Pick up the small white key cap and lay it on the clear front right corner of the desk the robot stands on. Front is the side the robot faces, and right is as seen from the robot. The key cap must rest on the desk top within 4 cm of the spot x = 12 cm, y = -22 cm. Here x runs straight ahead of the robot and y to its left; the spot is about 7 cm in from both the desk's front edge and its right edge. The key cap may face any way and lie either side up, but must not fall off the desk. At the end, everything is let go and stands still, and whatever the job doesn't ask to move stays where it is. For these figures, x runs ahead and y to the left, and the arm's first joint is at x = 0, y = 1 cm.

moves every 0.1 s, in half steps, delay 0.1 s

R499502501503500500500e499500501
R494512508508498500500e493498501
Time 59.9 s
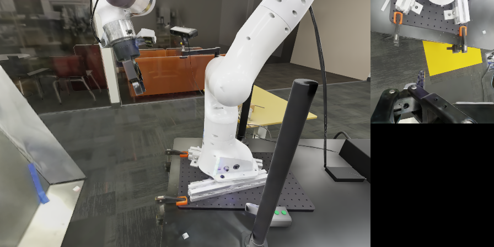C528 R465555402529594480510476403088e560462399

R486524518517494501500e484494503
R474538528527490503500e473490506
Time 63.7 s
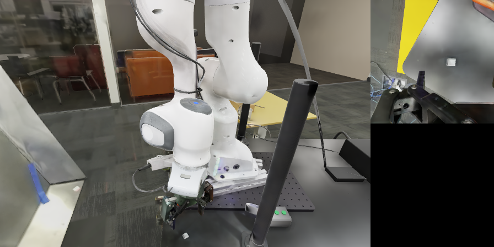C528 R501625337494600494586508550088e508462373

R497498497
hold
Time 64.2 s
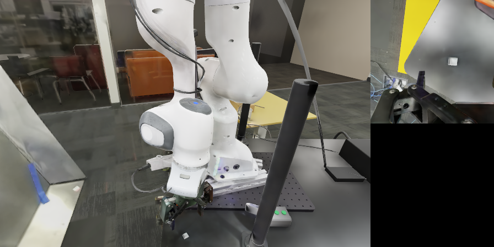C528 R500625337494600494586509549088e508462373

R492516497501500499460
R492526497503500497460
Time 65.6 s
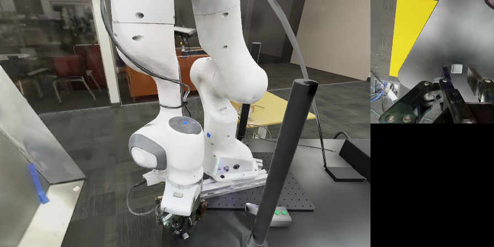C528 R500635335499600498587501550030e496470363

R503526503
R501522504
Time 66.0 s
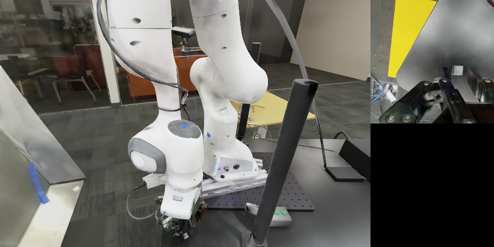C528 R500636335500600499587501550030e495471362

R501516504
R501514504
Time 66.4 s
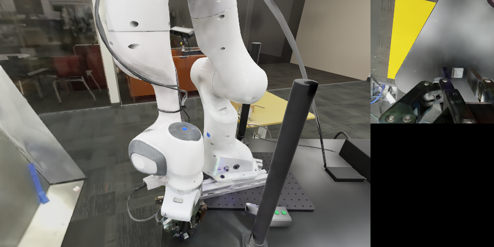C528 R500638336500600500587500550030e493472361

hold
hold
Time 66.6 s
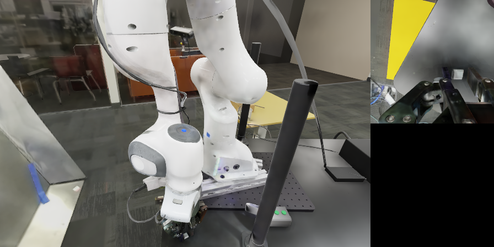C528 R500639336500600500587500550030e493473361

hold
hold
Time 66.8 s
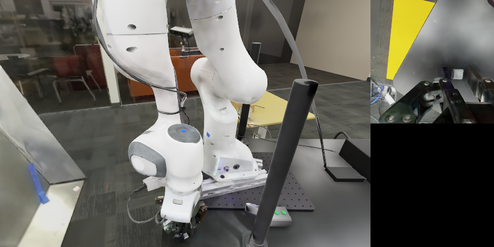C528 R500639336500600500587500550030e493473361

R499498501500500500470
R499498501500500500470
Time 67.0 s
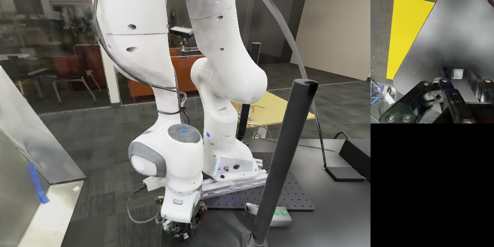C528 R500639336500600500587500550027e493473361

R497498500500500500473
R496500501500500500483
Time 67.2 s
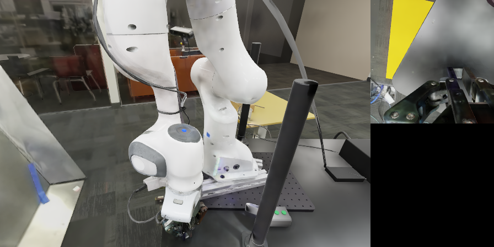C528 R500638336500600500587500550015e493473361

R496500501500500500486
R496500501500500500486
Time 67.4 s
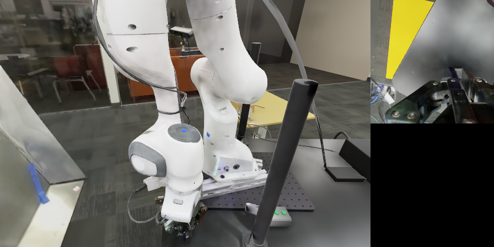C528 R500638336500600500587500550014e493473361

R496500501500500500486
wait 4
R497492500
R497484500499500501490
R496462504494502503490
R495442507490506504490
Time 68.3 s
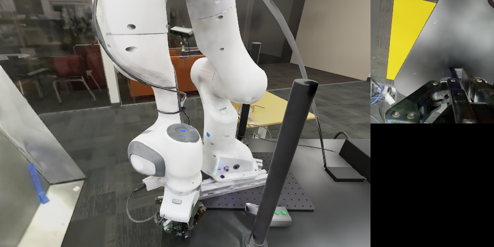C528 R499638336500600500587500549014e493472361

R484418530487514504490
R475402555486524505490
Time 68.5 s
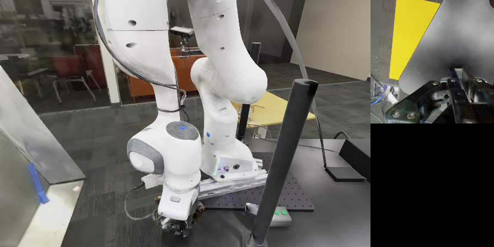C528 R498636336499600499588501548014e494471363

R464402592483534499490
R462406616482538495490
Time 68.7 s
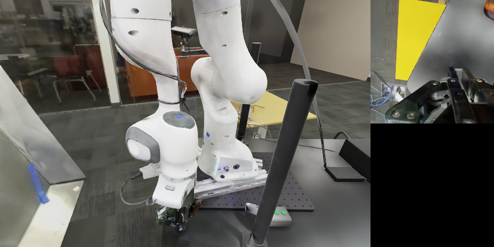C528 R495631339498600496591503542014e497467369

R468426637485540492490
R476444643490540492490
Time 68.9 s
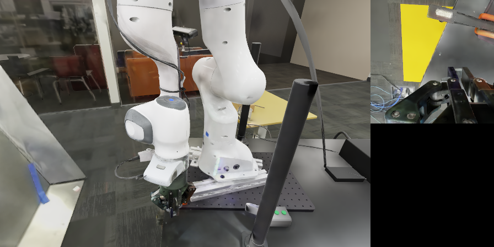C528 R489625351499600493595503530014e501463379

R489462642496540493490e528480572
R497474634500542494490
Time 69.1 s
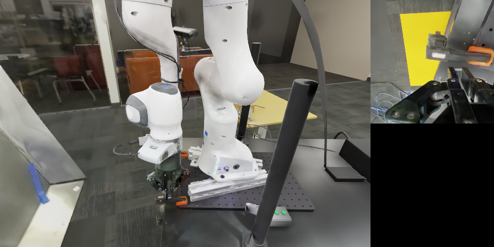C528 R487623361499600493597503523014e502461384

R501482629502542496490
R502484628502544496490
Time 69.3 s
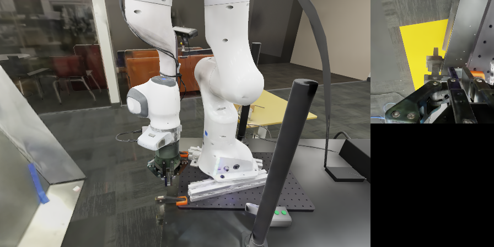C528 R485622376499600495599501511014e502461390

R505484631503544497490
R506484632501546499490
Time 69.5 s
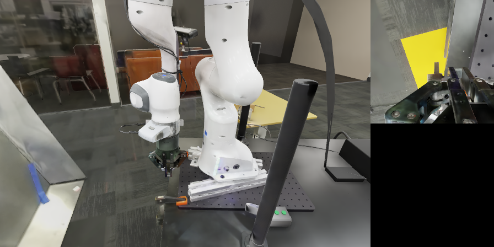C528 R485622387499600498600501500014e503460393

R508486631501546499490
R509486632501546499490
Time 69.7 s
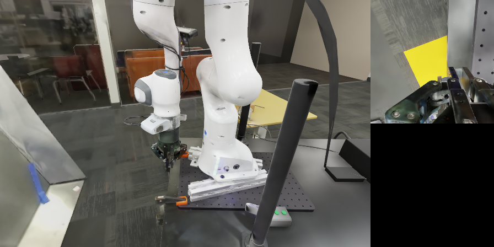C528 R485622396499600500600501492014e503460396

R517488635503544497490
R521490637504542496490
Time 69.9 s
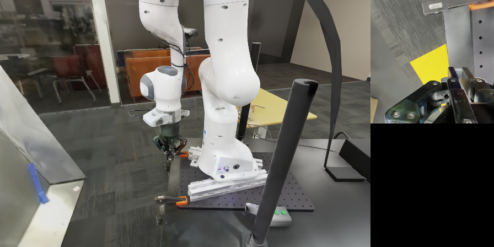C528 R485621410498600502597503476014e504460401

R531494639505540493490
R537496639505540490490
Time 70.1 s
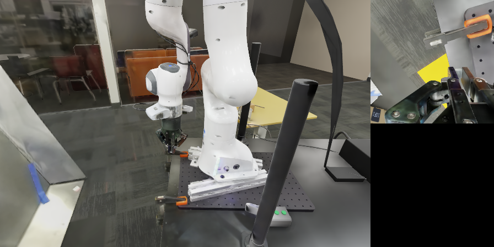C528 R486620421498600505594504465014e504461405

R548506637502538487490
R556516633502538485490
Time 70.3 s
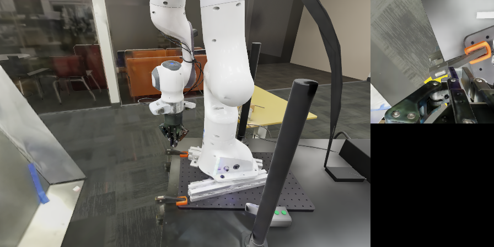C528 R489620432500600508590504456014e503462408

R559534613492538488490
R559548592483536491490
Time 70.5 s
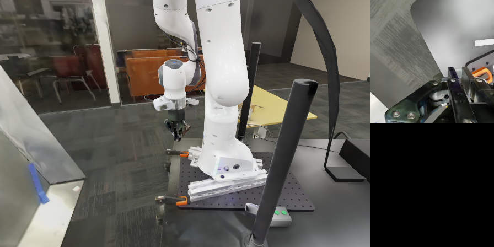C528 R492621440502599510586503449014e502463412

R545560559480526499490
R535566539477518505490
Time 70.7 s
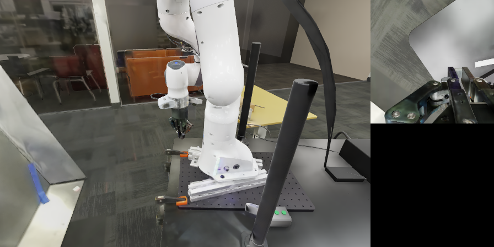C528 R498625450505600508580500440014e500467422

R516560512481510509490
R501552499488504511490
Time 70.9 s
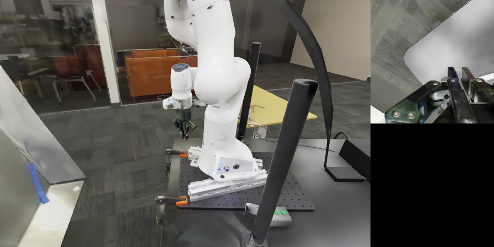C528 R502630453504600503578498437014e503470430

R489538494492500510490
R483528491497498508490
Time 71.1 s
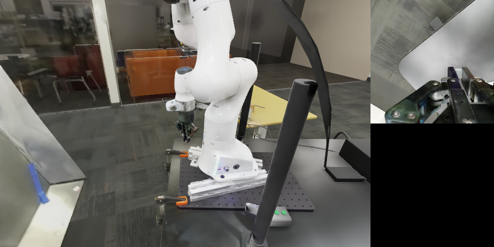C528 R502633453503600501577499436014e506471435

R483518491
R483512491
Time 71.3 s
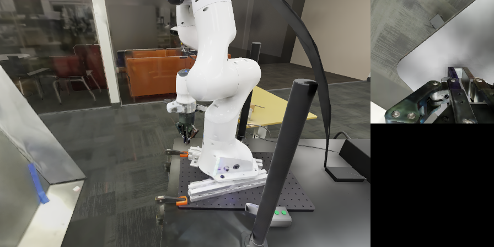C528 R502635453501600501577500437014e510472439

R486506491
R486504491
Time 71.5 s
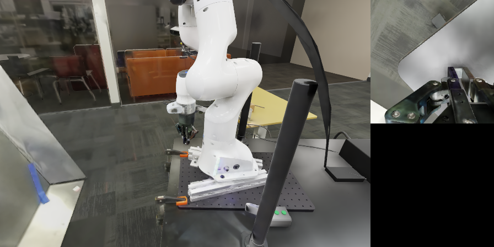C528 R502635453500600501577500437014e511473440

R488502489
R489502491
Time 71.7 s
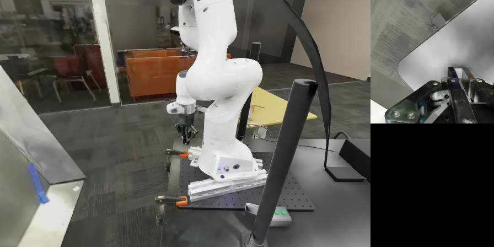C528 R501635453500600501578500437014e511473440

R492502491
R499502493
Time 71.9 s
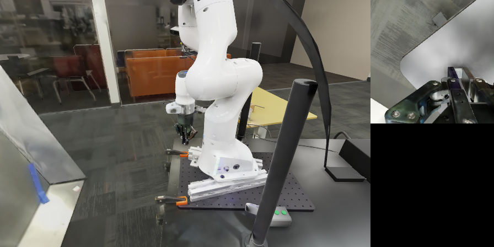C528 R500636452500600500578501437014e511473440

R502502493
R503500494
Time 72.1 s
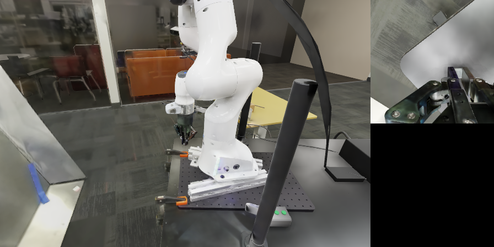C528 R500636452500600500578500437014e511473440

R503498497
hold
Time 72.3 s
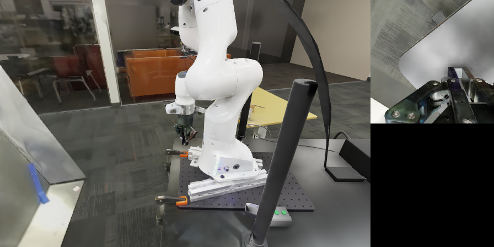C528 R500636452500600500578500437014e511473441

hold
hold
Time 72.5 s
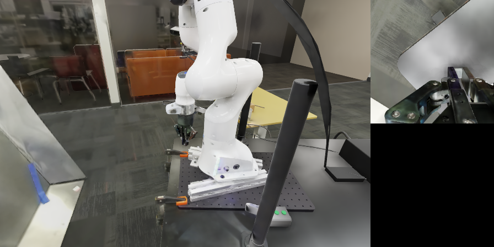C528 R500636451500600500578500437014e511473441

R499498501500500500518
R499498501500500500518
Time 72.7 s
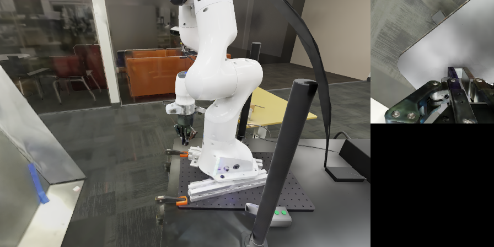C528 R500636451500600500578500437014e511473441

R499498501500500500518
R499498501500500500510
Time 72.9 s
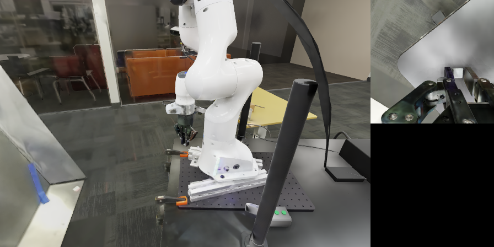C528 R500636451500600500578500437031e511473441

hold
hold
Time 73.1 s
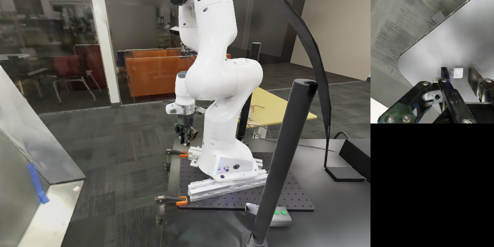C528 R500636451500600500578500437032e511473441

hold
hold
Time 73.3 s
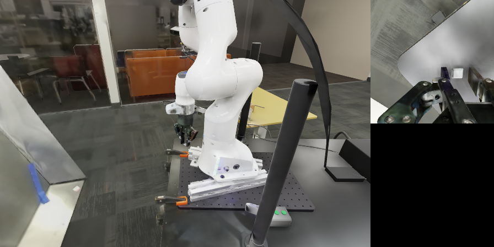C528 R500636452500600500578500437032e511473440

hold
hold
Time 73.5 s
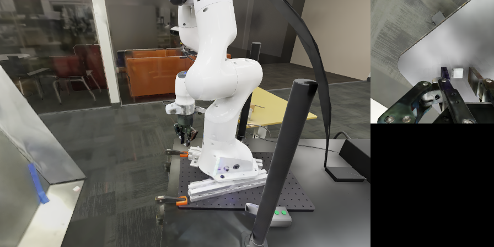C528 R500636452500600500578500437032e511473440

hold
R499482501500502503513
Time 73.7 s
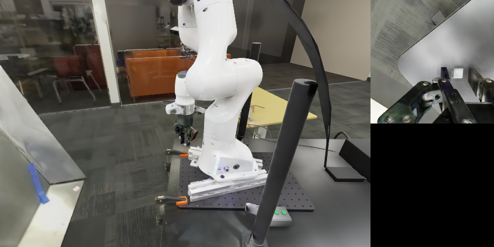C528 R500636452500600500578500437032e510473440

R497468500501502504513
R497434500504500510515
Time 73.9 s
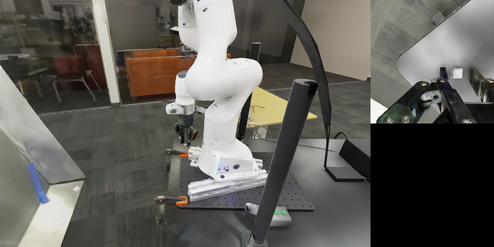C528 R500635452500600499578500437045e510472439

R496404498506500516506
R497416497506500513500
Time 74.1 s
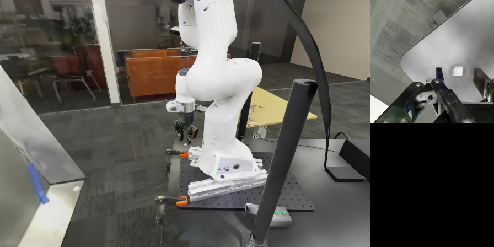C528 R500632452498600499577501437048e511471437

R500440497507500510500
R502466493504502504500
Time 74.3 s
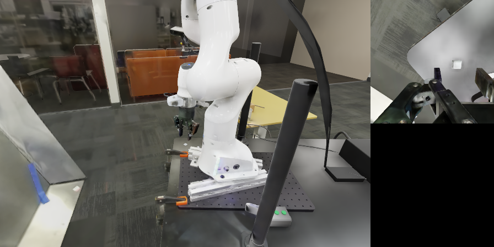C528 R499625453493600501577506437050e514467432

R503486489
R506494489
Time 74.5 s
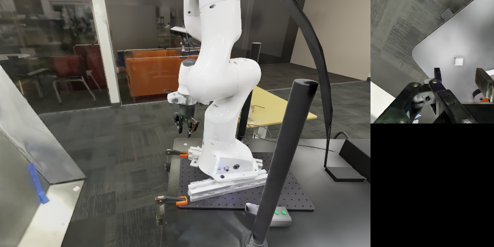C528 R499624453493600502577507437050e515465429

R506498492
R503498494
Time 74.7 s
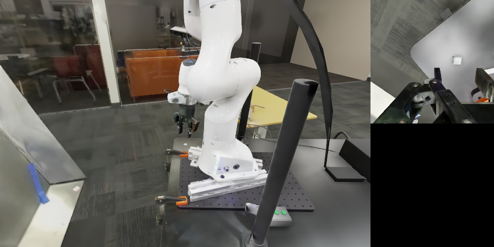C528 R500624452493600502577507437050e515465429

R503498497
hold
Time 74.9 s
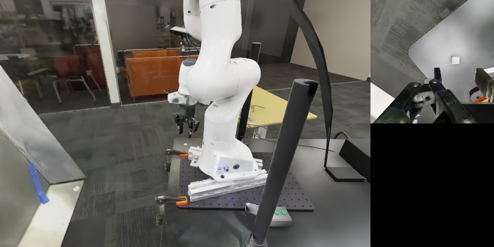C528 R500624452493600502577506437050e515465429

hold
hold
